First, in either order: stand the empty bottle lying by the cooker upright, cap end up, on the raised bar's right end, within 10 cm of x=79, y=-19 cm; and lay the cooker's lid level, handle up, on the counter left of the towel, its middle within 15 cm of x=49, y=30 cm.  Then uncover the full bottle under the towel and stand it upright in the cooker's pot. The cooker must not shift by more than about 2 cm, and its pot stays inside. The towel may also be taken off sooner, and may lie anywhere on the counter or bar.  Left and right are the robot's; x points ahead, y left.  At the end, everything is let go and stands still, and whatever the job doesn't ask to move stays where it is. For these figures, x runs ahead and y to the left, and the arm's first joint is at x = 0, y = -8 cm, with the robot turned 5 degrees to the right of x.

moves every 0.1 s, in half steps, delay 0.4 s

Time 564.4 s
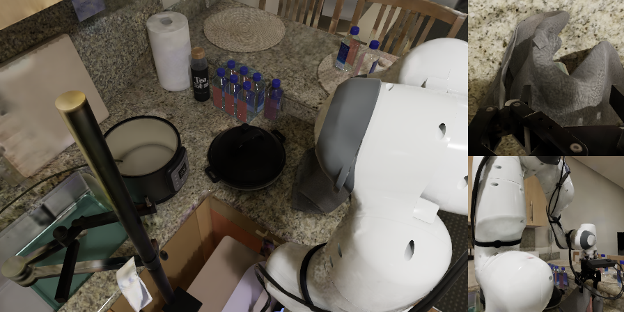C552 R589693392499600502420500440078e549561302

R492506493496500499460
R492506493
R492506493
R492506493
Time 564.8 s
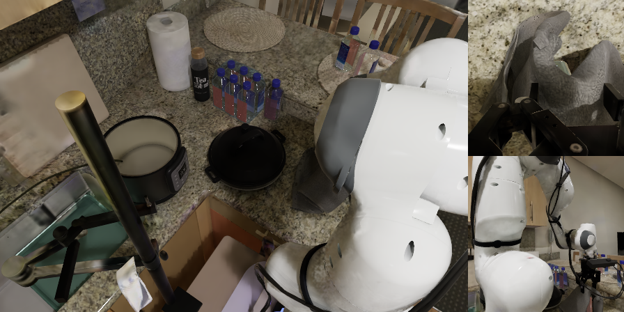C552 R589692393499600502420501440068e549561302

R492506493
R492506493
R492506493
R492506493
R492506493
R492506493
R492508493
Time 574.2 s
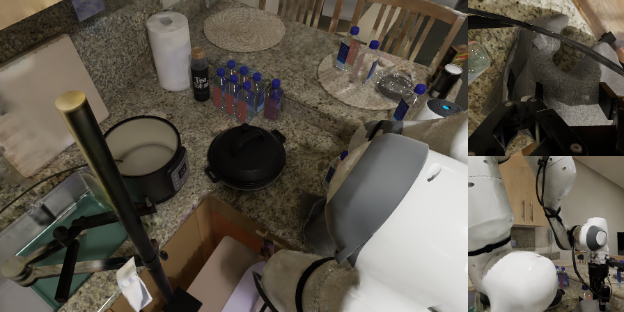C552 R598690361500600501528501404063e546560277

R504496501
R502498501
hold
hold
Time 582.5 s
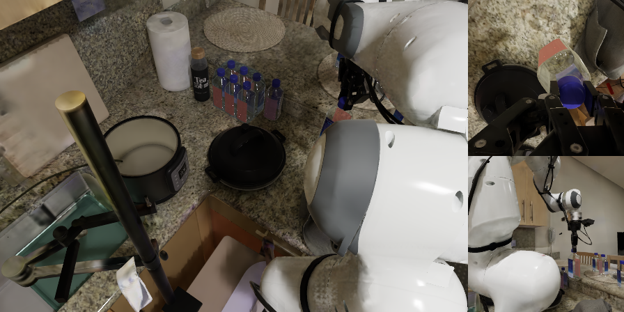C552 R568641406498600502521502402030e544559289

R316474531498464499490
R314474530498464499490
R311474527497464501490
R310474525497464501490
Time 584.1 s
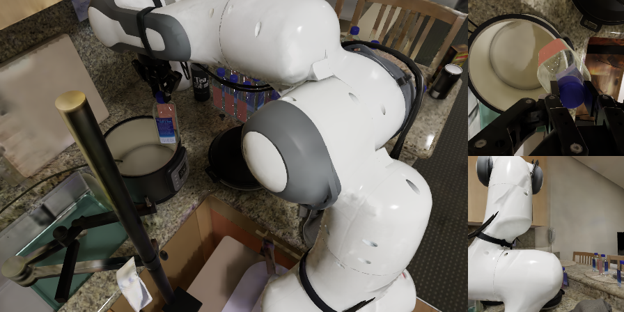C552 R450641410497600500587502450031e528567317

R475624529507498498490
R489606524507500498490
R498588518508502496490
R503554516510502497490
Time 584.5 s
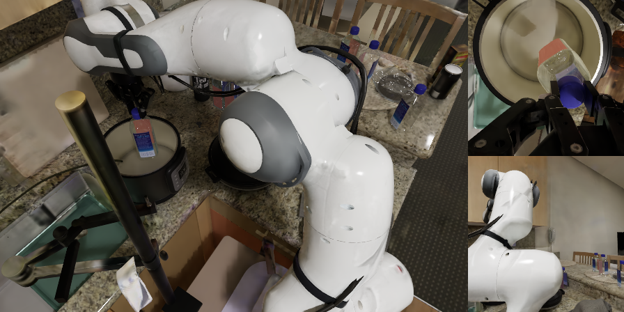C552 R434657409499600497592500460031e520574328

R505528517510502497490
R506512517510502495490
R506504517510502495490
R506502517510502495490
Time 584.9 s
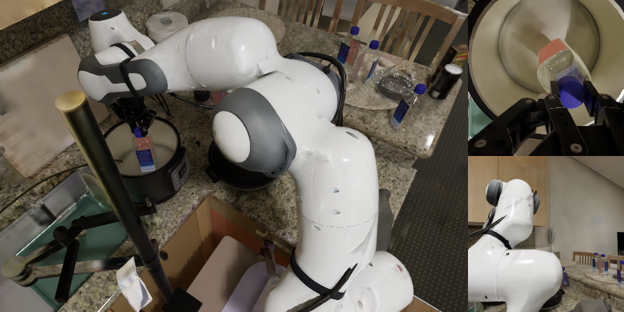C552 R431676410498600496592500461031e518579334

R506504517510502497490
R506504517510502497490
R507504515510502495490
R507504515510502495490
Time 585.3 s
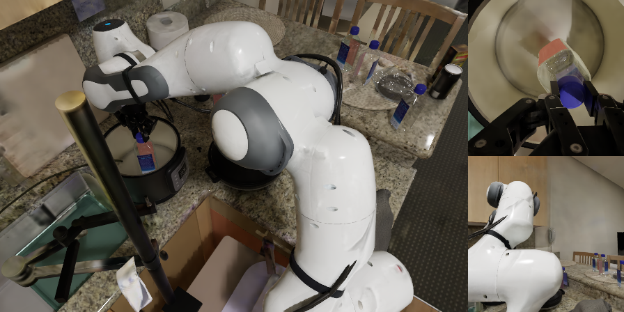C552 R431680410498600496592500461031e517580336

R507504515510502495490
R507504515510500495490
R507504515510500495490
R508504513508500496490
R507504509505500498490
R509504505
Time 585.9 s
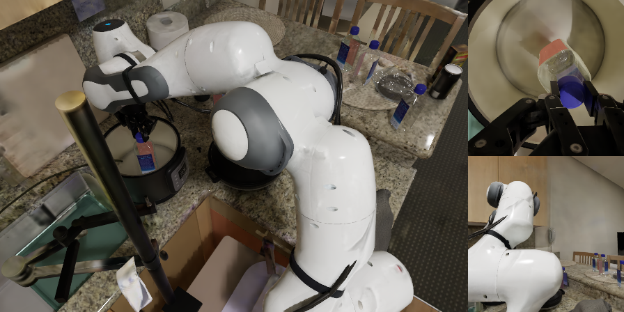C552 R430680410498600496592501460030e517580336

R509504503
R508504501
R506504500
R507504498
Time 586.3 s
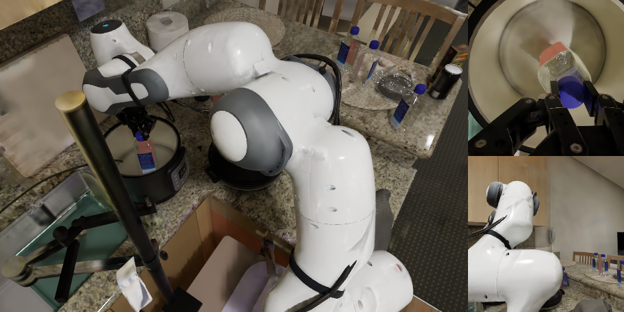C552 R430680412499600500592501460030e517580335

R505504498
R505504498499500497529
R505504498499500497529
R505504498499500497529
R499500496498500499521
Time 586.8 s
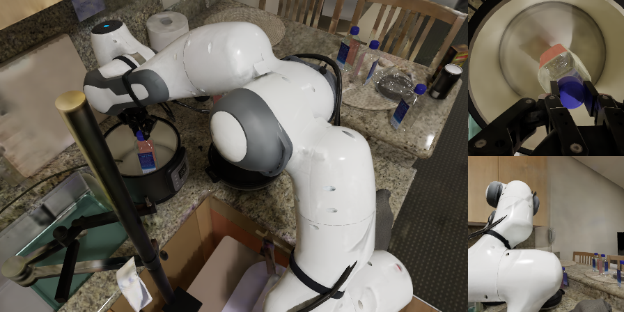C552 R431680412499600500592502460030e517580335

R493496495497500501512
R491494495
R493494495
R492494497
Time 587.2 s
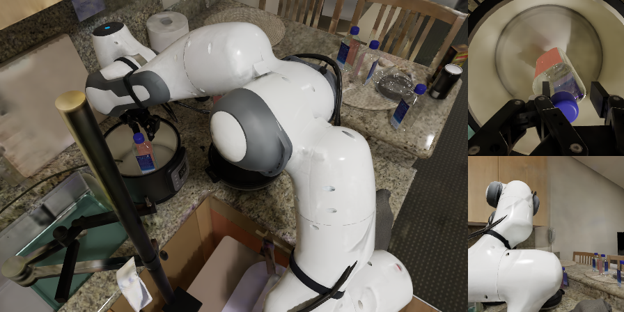C552 R432681413500600501592500460051e517580335

R494494498
R494494498
R496496499
R497496497
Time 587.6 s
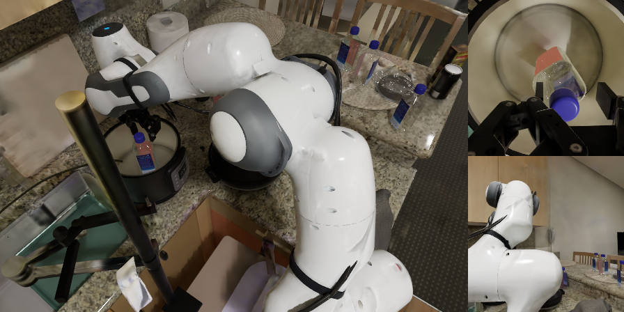C552 R432681412500600501592500460059e517580335

R499498496
R499482496
R501464498
R506424500500500500506
R514390503500500500506
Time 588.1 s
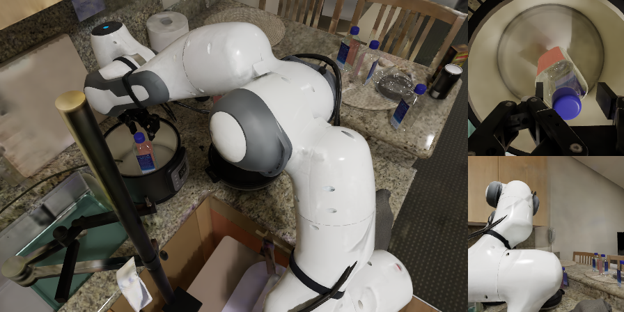C552 R431681412499600501592501460059e517580335

R535376504500500500521
R554376505500498500517
R554406505498496499519
R548436503498494499510
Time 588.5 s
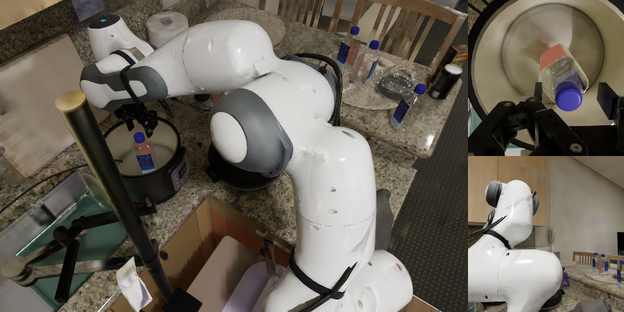C552 R430675413499600501591501460063e517579334

R532470499498494499500
R518492496496492499500
R511502493496492499500
R508504495496492499500
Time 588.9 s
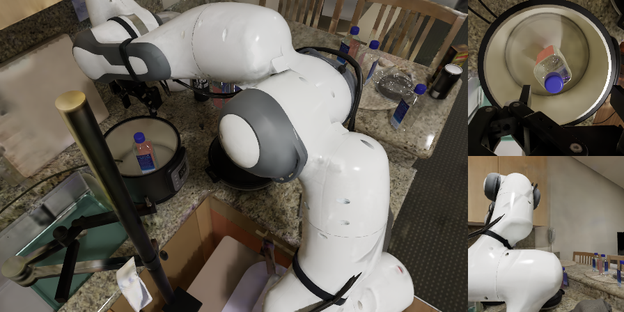C552 R436658414498600502590502457086e521575329

R508504496498494499500
R508504496498494499500
R507502498
R507502498
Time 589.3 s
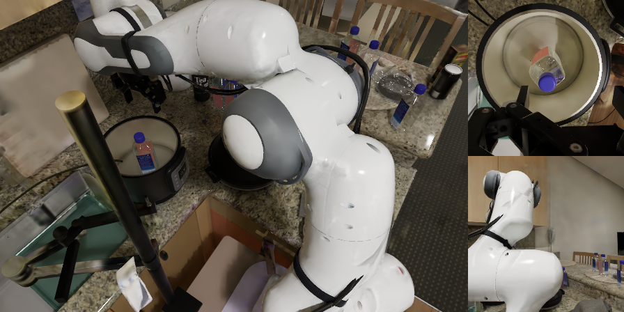C552 R438655414499600501591502458087e522574328

R505502498
hold
hold
hold
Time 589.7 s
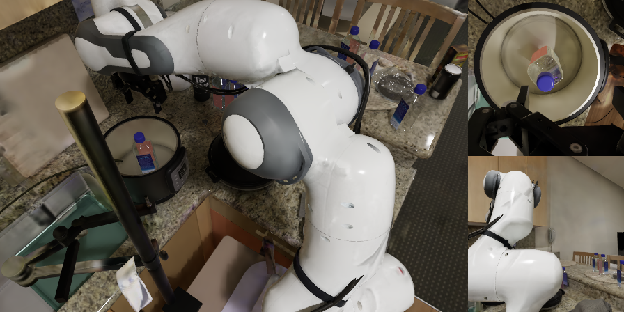C552 R438655414499600501592501460087e522574328

hold
hold
hold
hold
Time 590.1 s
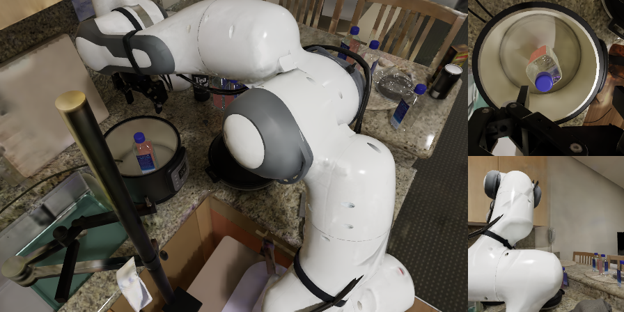C552 R439655414499600500592501460087e522574328

hold
hold
hold
hold
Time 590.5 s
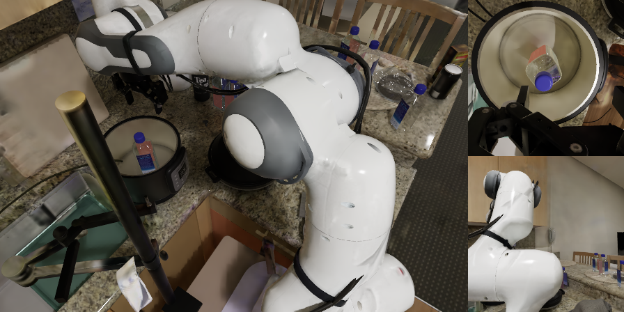C552 R439655414499600500592501460087e522574328

hold
hold
hold
hold
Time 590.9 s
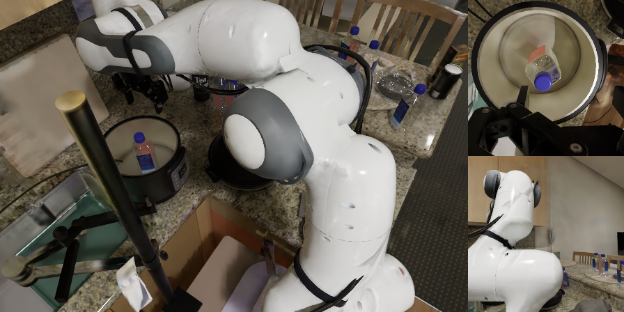C552 R439655414499600500592501460087e522573328

hold
hold
hold
hold
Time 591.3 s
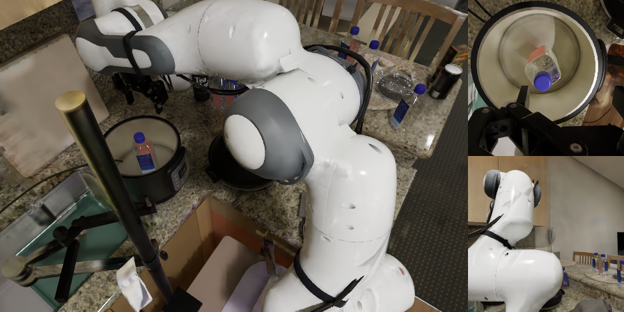C552 R439655414499600500592501460087e522573328

done
